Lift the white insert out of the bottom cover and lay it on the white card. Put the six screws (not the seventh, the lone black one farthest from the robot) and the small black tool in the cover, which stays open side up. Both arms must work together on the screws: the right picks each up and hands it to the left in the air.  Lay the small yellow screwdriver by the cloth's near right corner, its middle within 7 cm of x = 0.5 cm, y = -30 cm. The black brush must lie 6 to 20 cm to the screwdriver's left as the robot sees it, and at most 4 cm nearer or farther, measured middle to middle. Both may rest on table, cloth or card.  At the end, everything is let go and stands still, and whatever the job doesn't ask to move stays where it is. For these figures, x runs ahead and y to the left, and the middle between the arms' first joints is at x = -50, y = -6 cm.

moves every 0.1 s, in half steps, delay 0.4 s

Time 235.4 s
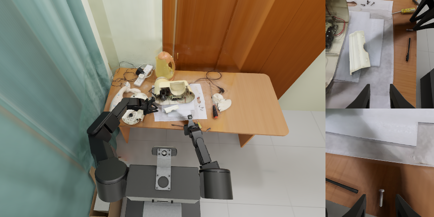C557 R544790403485570570598500522033e582769299 L491766421581558511513500401022e407721360

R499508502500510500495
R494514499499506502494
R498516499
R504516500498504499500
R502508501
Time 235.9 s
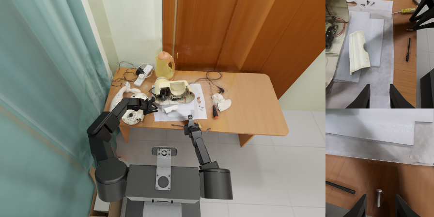C557 R545791403487570570598499519030e581770299 L491766421581558511513500401022e407721360

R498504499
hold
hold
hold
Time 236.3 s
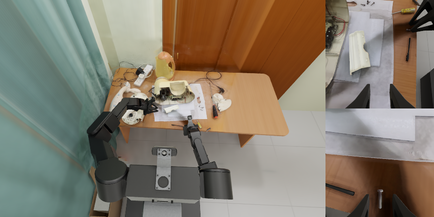C557 R545793403489570570599499516026e579770298 L491766421581558511513500401022e407721360

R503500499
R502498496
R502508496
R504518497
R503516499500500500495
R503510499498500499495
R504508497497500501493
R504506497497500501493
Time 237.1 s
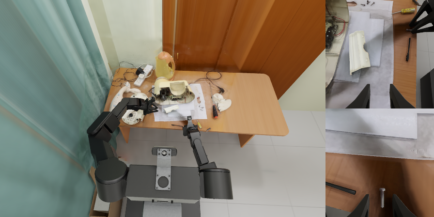C557 R544794403489570570599500515026e579771298 L491766421581558511513500401022e407721360

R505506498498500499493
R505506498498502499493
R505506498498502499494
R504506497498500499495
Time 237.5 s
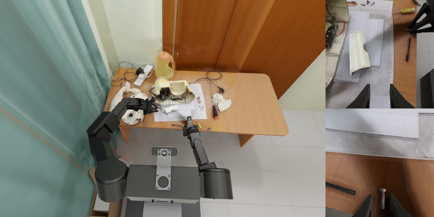C557 R544795403489569571599500516018e579771297 L491766421581558511513500401022e407721360

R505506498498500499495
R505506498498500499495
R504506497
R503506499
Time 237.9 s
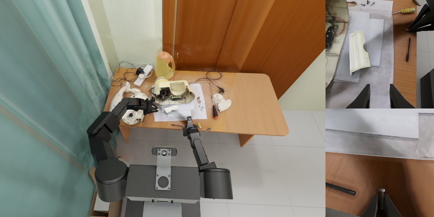C557 R544795403489569571599500516007e579771297 L491766421581558511513500401022e407721360

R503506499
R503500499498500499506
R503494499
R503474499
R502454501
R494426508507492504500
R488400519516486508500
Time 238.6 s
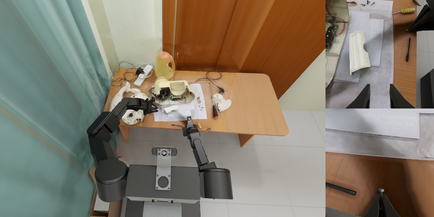C557 R544795403489570571599500516004e579771297 L491766421581558511513500401022e407721360

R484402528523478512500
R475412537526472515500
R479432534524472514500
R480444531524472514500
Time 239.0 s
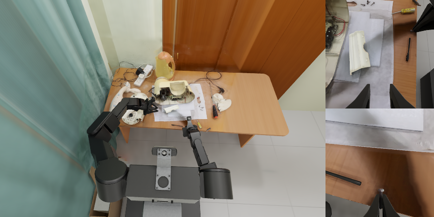C557 R543793400486574566598502519004e580770298 L491766421581558511513500401022e407721360

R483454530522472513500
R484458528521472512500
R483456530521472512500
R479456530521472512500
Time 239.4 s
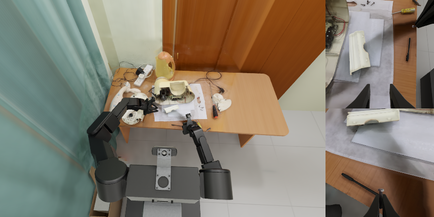C557 R536783403463563569591510539004e585768300 L491766421581558511513500401022e407721360

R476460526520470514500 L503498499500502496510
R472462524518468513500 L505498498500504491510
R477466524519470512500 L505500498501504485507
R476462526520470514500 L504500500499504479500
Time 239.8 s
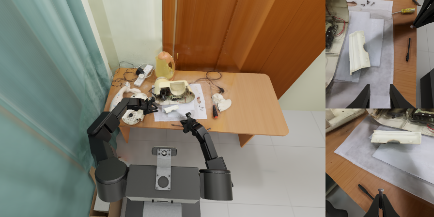C557 R531779406443550565580514559004e590765304 L491766421581558511513500401022e407721360

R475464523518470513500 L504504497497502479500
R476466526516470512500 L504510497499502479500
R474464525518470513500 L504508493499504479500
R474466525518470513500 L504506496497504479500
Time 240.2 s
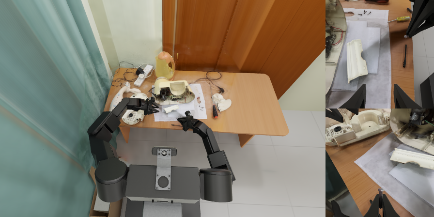C557 R525775408425536555563515576004e593760312 L493764420586550508509501400031e408722360

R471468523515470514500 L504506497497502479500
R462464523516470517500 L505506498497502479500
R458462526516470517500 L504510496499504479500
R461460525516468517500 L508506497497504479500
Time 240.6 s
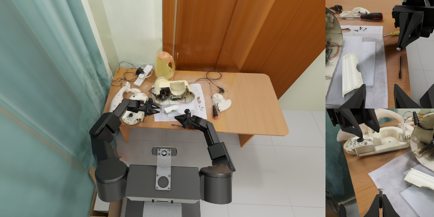C557 R521772409411523539543512590004e593755323 L495763419594535504504501400031e410724360

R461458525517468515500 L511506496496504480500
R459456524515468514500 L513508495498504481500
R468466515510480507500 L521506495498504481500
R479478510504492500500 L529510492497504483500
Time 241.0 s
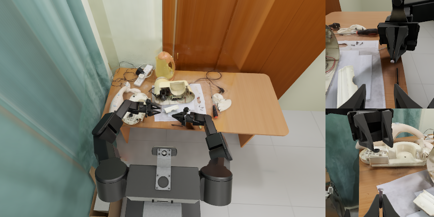C557 R515769411403509521521507597004e589747337 L496762417598519500500501400031e413725361

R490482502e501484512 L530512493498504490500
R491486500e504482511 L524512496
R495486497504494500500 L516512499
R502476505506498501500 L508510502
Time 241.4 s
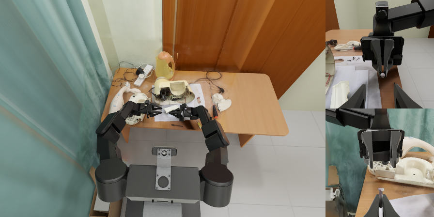C557 R511765415400502506506501600004e584736351 L500761416600503496496501400031e418726362

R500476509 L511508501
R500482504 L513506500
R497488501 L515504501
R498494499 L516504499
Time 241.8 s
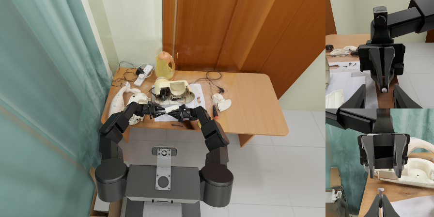C557 R509766414400501505505502600004e584735352 L504762415600500495495501400031e422727363

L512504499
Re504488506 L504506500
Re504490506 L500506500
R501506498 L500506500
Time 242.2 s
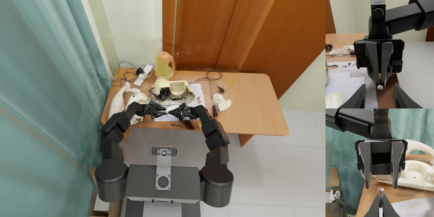C557 R510764415400500505505500600004e584734352 L507762415600501494494501400031e423728364

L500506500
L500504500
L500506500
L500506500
